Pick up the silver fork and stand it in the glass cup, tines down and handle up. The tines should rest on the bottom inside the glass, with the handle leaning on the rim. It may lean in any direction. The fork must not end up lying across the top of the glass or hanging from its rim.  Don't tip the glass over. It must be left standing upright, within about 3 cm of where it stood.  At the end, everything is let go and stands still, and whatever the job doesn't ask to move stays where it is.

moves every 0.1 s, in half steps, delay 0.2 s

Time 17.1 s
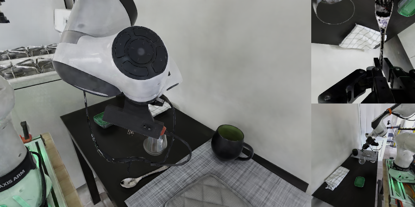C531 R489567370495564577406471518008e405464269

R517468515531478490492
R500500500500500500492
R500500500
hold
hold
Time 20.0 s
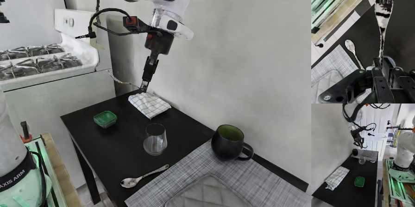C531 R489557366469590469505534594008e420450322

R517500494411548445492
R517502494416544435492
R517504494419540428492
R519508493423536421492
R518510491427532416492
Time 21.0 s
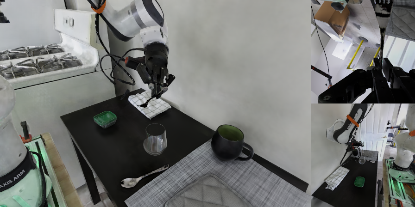C531 R500557356502545411590538521008e429459348

R499520491471500440492
R492514495480500461492
R490508499485500476492
R487504501491500489492
R486504504492498495492
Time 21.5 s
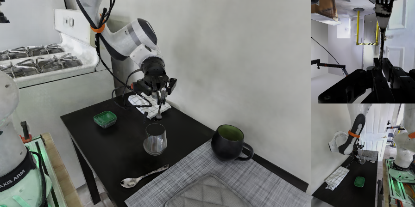C531 R503560353515524404599500515008e430463357

R484504505493498500492
R483504506494498502492
R484506505494498502492
R488506503
R493506500
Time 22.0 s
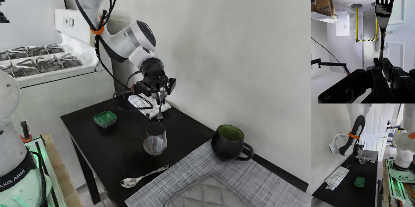C531 R503559354516521404599496516008e429464359

R496504498
hold
hold
hold
hold
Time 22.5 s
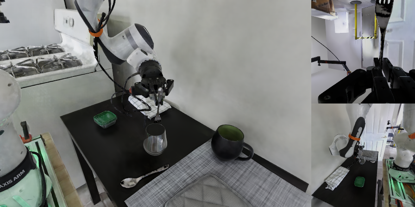C531 R502560354517519403599497516008e429465361

R498506501
R498514504
R497542507
R498572511
R497602514
R499620517
R502620518
R505612518e512570571
R507596519e505564563
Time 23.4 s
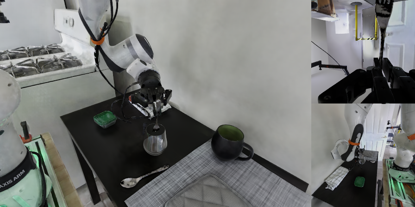C531 R501571354517519403599497516008e430470366

R507580519
R507560519
R508548516
R507534515
R506526513e485522524
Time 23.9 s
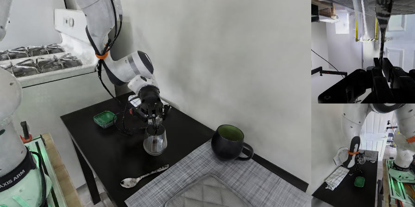C531 R500585354516518403599497516008e432478374

R505520511e482516521
R505518511
R503516512
R505516511
R505512508
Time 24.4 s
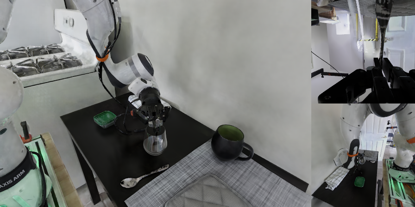C531 R501587355516518403599495516008e430481377

R506508506
R502504503
hold
hold
R498500501500500500527
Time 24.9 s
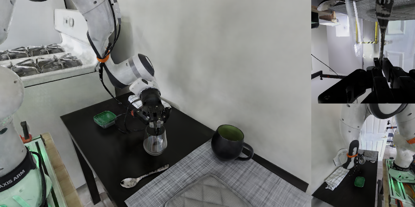C531 R501589356516520403599497516008e430482378

R500500500500500500527
R499500498500502500526
R499500498500502500517
R499500498500500500509
hold
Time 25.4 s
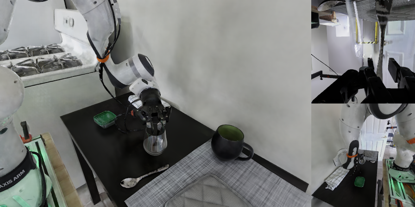C531 R501589356516520403599497516030e430482378

hold
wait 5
R499490513500500500513
R497480525500500500513
R491446553500500500519
R486412575498502501510
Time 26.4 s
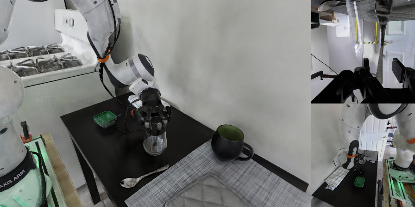C531 R501589356516520403599497516042e429482378

R483400577500502500517e462478493
R480402569500504500510e463476490
R483426544500504500518
R486450523500504500510
R490470506500504500509
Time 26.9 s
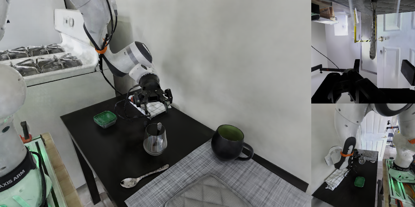C531 R500577369518520404598497517065e425480378

R492480498
R492482495
R491484496
R491484496
R492486498
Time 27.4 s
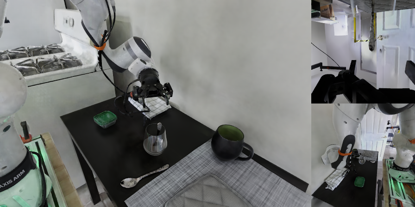C531 R500574371518520404598496517075e424479378

R496488500
R496492500
hold
hold
hold
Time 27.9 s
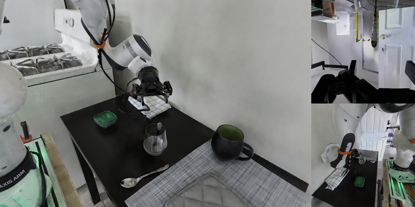C531 R499572371516520403599496516075e424478377

hold
hold
hold
hold
hold
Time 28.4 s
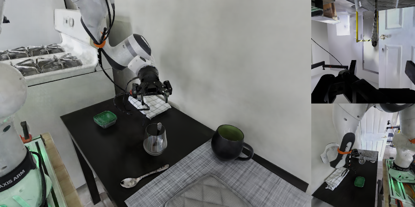C531 R499572371516520403599496515075e424478377

hold
hold
hold
hold
hold
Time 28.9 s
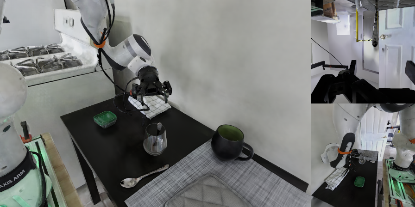C531 R499572370516520403599497515075e424478377

hold
hold
hold
hold
hold
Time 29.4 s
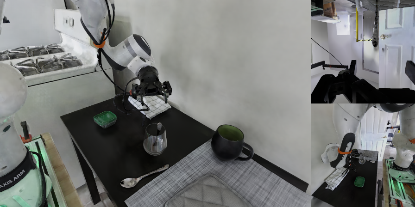C531 R499572370516520403599497515075e424478377

done
